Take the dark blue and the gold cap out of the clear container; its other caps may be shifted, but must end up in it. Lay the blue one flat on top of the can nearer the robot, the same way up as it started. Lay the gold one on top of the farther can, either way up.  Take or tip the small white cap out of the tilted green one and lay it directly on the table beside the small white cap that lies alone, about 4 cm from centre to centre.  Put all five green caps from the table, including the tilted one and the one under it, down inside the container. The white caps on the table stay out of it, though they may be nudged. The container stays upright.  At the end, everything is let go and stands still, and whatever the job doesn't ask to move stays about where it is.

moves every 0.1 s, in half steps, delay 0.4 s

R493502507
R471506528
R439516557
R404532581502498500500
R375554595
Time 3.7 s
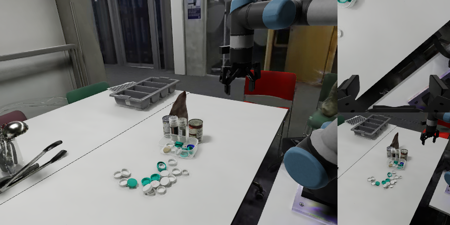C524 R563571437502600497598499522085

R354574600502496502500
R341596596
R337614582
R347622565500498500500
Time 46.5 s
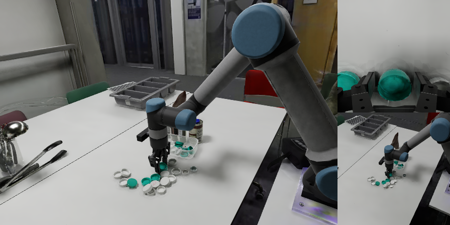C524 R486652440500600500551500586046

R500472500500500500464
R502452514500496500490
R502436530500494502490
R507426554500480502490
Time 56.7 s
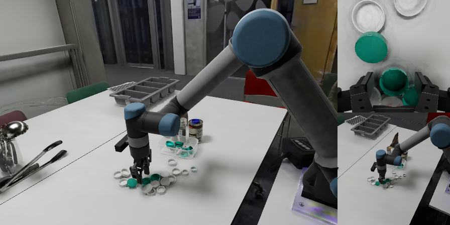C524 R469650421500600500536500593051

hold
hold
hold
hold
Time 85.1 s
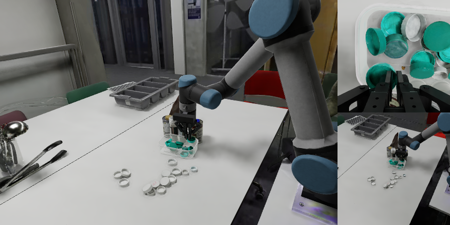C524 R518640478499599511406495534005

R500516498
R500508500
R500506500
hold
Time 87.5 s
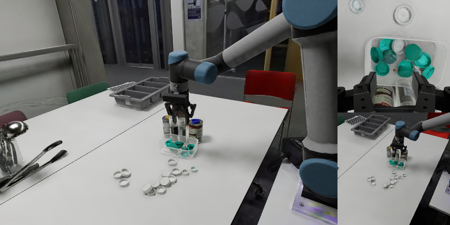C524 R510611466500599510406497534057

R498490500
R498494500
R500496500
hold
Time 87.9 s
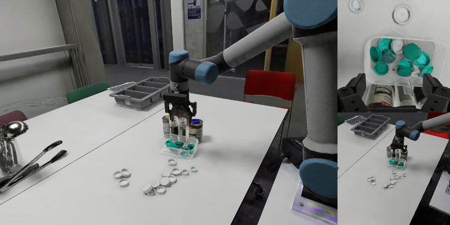C524 R510610466499599511406495534070

hold
hold
hold
hold
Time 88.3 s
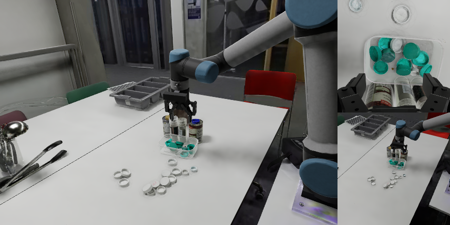C524 R510610466499599511406495534070

hold
hold
hold
hold
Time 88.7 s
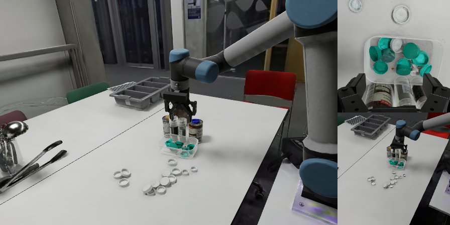C524 R510609466499599511406495534070

hold
hold
hold
hold
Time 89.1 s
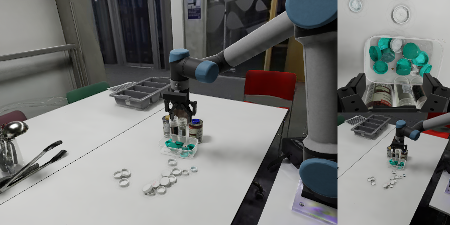C524 R510609466499599511406495534070

hold
hold
hold
hold
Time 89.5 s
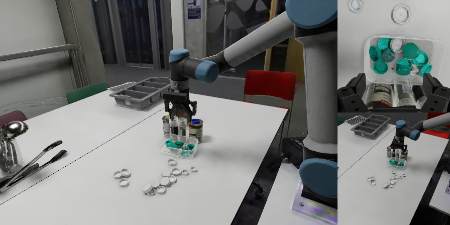C524 R510609466499599511406495534070

done
